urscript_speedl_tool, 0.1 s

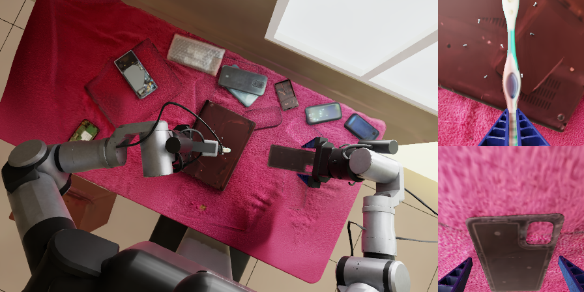R 262 1063 6, -37 93 6, -18 -1 -98, 88. L -95 998 47, 23 97 4, -8 6 -100, 9. Camera 1075, -1 100 5, 100 1 0

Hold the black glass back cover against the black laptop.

speedl(in_tool([-0.003, 0.000, 0.003, 0.00, 0.00, 0.00]), a=5) # right
rq_move(107) # right
speedl(in_tool([0.000, 0.000, 0.000, 0.00, 0.00, 0.00]), a=5) # left
rq_move(255) # left
